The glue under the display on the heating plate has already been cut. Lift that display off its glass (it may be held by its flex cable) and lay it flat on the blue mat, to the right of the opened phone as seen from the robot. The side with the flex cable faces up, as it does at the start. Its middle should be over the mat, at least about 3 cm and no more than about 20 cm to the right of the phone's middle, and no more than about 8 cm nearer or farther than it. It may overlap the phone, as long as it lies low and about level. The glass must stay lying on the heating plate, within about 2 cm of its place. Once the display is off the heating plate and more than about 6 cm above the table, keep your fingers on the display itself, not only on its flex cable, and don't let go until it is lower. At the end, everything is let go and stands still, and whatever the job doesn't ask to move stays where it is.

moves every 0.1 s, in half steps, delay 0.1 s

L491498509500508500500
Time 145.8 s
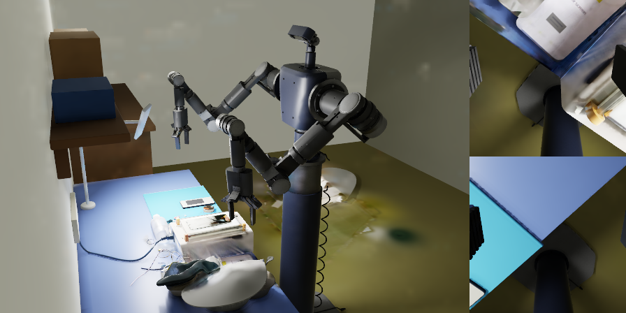C520 R435683783502600500542499591076e474660815 L507685590507600501415505552075e540660624

L478494520500514502500
L465492536500524504500
L453488549500534504500
L440490564500544504500
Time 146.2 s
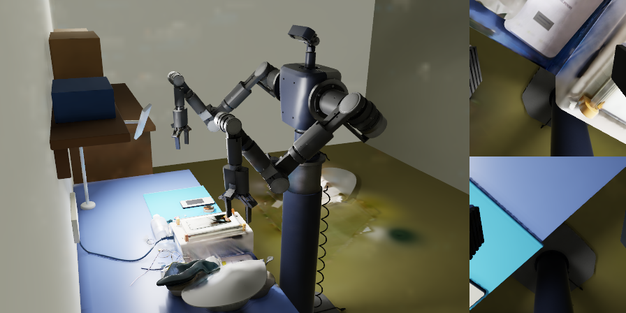C520 R435683783502600500542499591076e474660815 L502684596506600501425504566075e539660626

L433492573501552506500e491490509
L431498577501554506500e492494501
L435504571498552504500
L444506560498544504500
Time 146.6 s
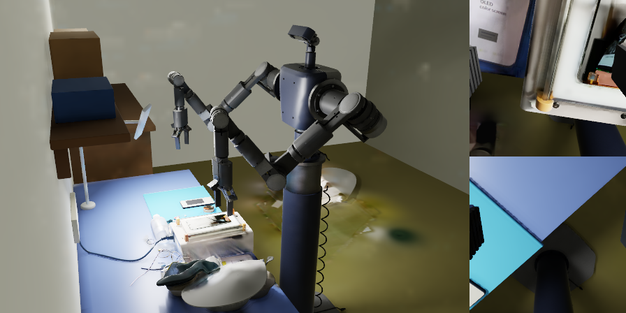C520 R435683783502600500542499591076e474660815 L488685611502600500457501590075e538658628

L451506553500536504500
L466504538500524502500e495494472
L477500526500516502500e498496460
L490498503496508502500
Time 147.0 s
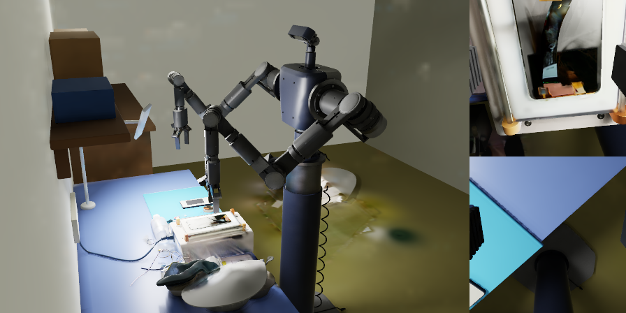C520 R435683783502600500542499591076e474660815 L481687621501600502477499597075e537657627

L494496499
L496496500
L496496500
L496494500
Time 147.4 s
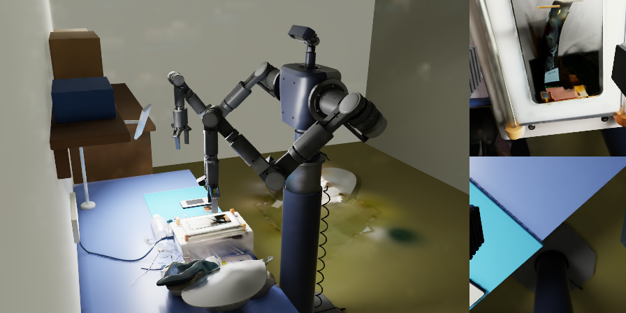C520 R435683783502600500542499591076e474660815 L480687621501600501478499597075e537657625

L496494500
L496496500
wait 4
R504500483496498500500 L502514502500498498478
R509498465492496503500 L504528504500496498478
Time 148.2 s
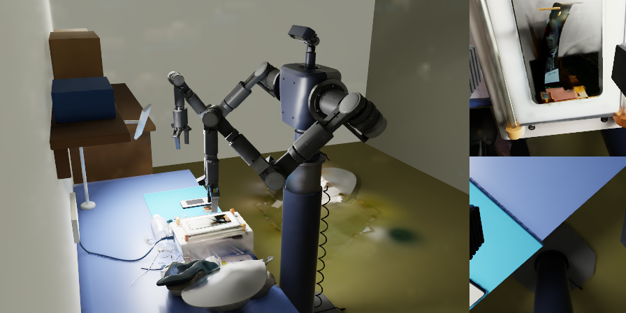C520 R436683783502600500542499591076e474660815 L480687621500600500477500597071e537658625

R516498436484492506494 L505540506502498500469
R524498413479488506494e516516474 L504548504502498500487e525526465
R531498386473486507490e521520466 L506542501500498498488e522520458
R534496374471484507495 L505532491
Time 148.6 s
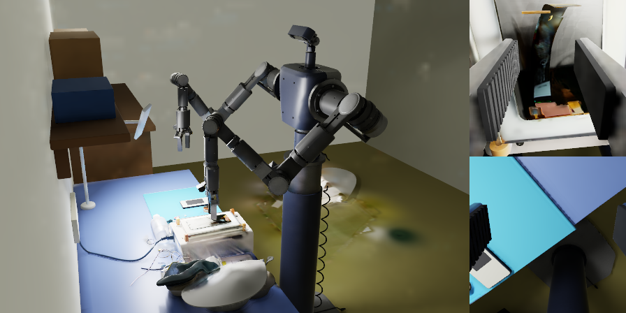C520 R439682765498599484534516593067e477663810 L480695622501600501475499597034e540661622

R537496368469482507492 L502516496498500500466
R539496363467482507495 L502506498500500500468
R539498371471482509491 L502502500500500500481e503496468
R536498378473482509494e488486563 L500500500500500500487e502494464
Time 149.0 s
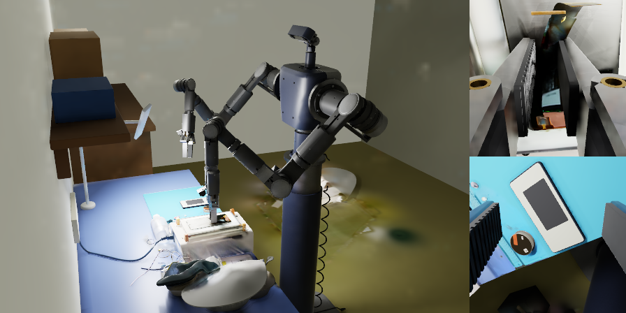C520 R448681733496591458521542588057e480666809 L480697621500600501475499597014e542663619

R534500380471482509490 L501498490502498500487
R536500376471484509495 L502498496506500501487
R541500369469482507491 L502496498515500507490
R543498365469482507495 L502496498521500508490e520508462
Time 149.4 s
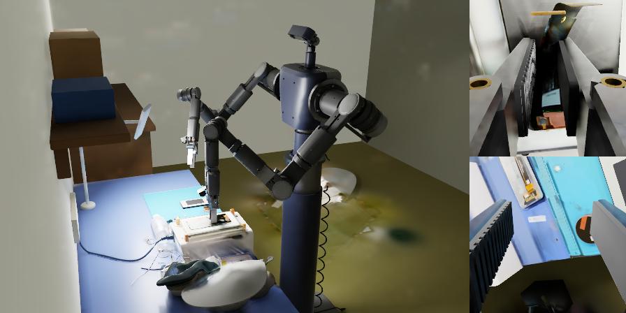C520 R454679707496579438506562578045e483668811 L480697621498600506475494597014e544663614

R543498365469484507491 L502494496527498509490e524510455
R545496367468482505495 L505494487527498511490
R545498369470482505491 L505494489529500511490
R545500367470484505495 L503494492531500511490
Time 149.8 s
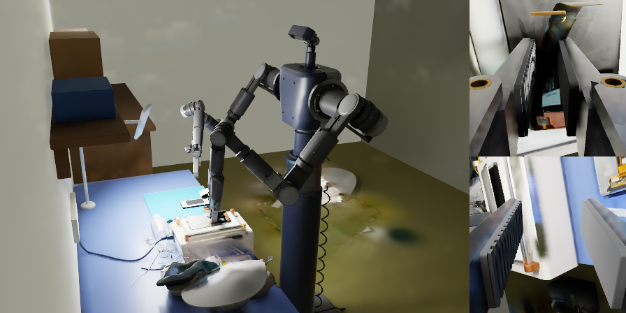C520 R461678679500562421492578561034e493675801 L481696620491596526476472593014e548666609

R540504373472486505493e543516449 L503494492527498509490
R536508380476488504500e537508446 L503496492523498508490
R529520389484490502500 L501496494517500506490
R526526395488494499500 L502496496511500505490
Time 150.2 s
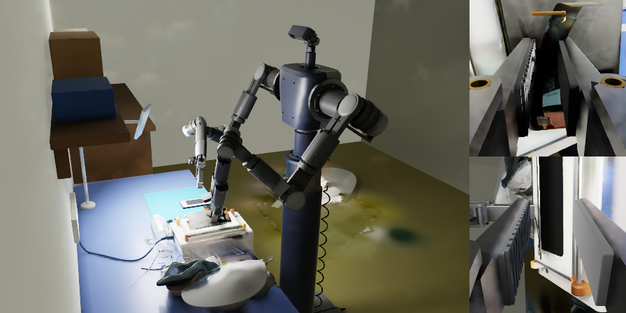C520 R467680653505547412484587546026e501677790 L481695620484589542479455587014e552668607

R517530412494496499500 L502496498
R514534420
R510526441
R508514461
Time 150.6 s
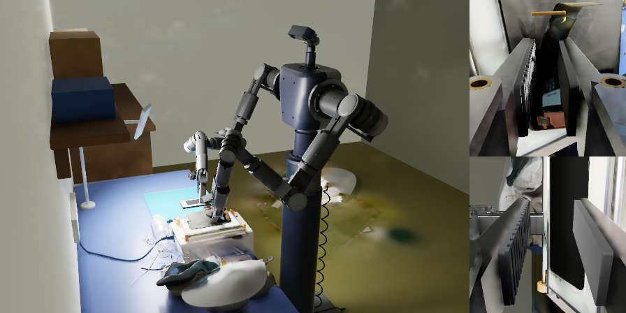C520 R470687637507545411484589544026e504676780 L481695619484588544479454586014e553669606

R504506481e491492495
R503500494e490496505 Le503498488
Le503498490
hold
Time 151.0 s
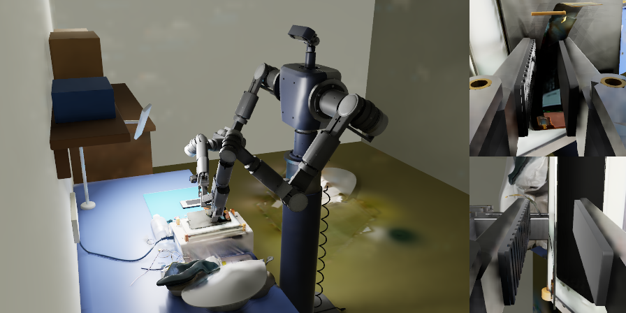C520 R471687634507544411483589543026e504674777 L481694620483588544479453586014e554669606

hold
hold
R499508490
R500514478500502502500
R503518472502502500495
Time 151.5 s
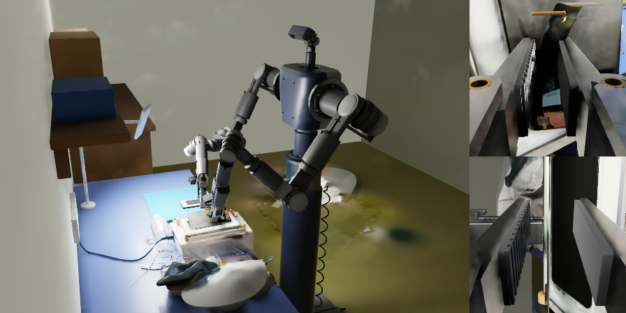C520 R470689633506545411483588544026e504674777 L481694619484588544479453586014e554669605

R505518465500500500495e490484483
R503514470500500500495e485484489
R504514478
R503504486500500500480
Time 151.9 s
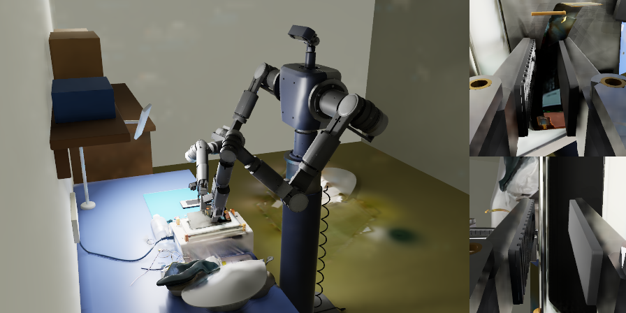C520 R470693627505546411484588544020e503672774 L481694619484588544479453586014e554669605

R502500496500500500480
R500498500500498500492
hold
hold
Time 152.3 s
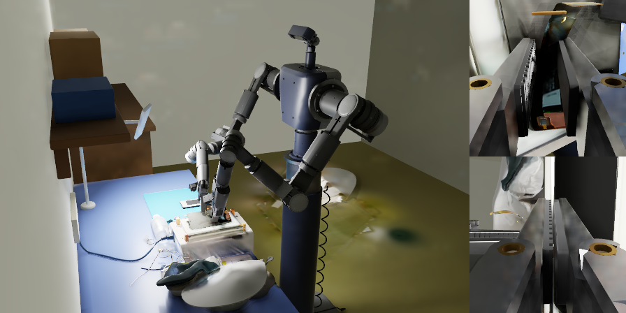C520 R471692626506545411484588544001e503671772 L481694619484588544478453586014e554669605

hold
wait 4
L500500500500500500514
L500500500500500498511
L500500500500500498510
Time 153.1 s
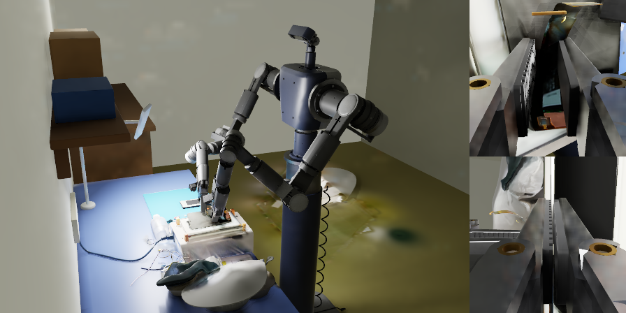C520 R471692626506545411483588544002e503671772 L481694619484588544479453586022e554669605

hold
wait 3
L503486494500500500506
L505472485500500500506
R497484506 L507450471500500502519
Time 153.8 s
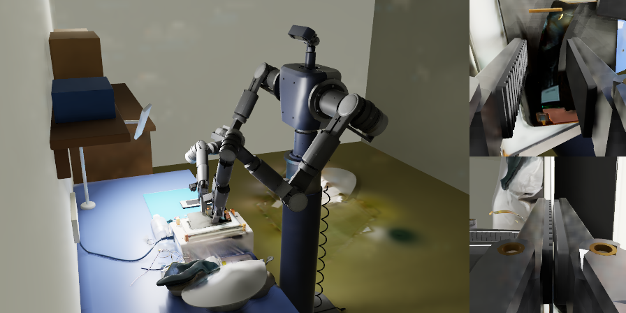C520 R471692626506545411483588544002e502671773 L482692619485588544479453586027e552667604

R495468515 L512432461500498502516
R486458544498502500499e467504548 L513430452500498500533
R479456568e463510568 L513436450500500500524
R468482604496500502499 L510452459500500502525
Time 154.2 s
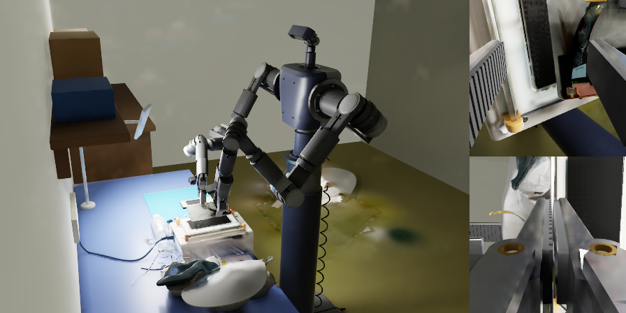C520 R470686632507545411485589543002e500672779 L485680611485588545479453586056e549662600

R466500622492502499499 L505468471498498502513
R465520636494504497499 L503484486500498500508e488490503
R465518636494502497499 L500494496e491496509
R465522634494502499499
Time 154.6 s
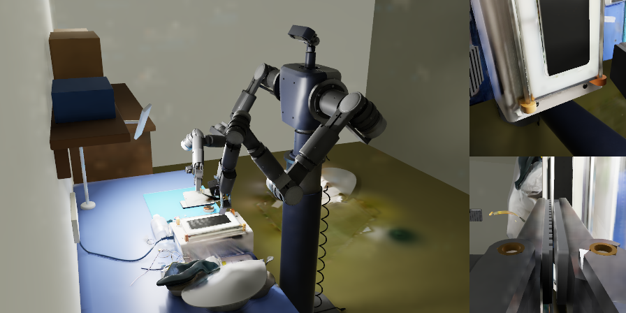C520 R463683659507538408486592537002e499678803 L486675605483588544478453585073e547658596

R465522634494504499499e531524605
R467528636496504496499e536520601
R467530630496504496499
R467534632496502496499
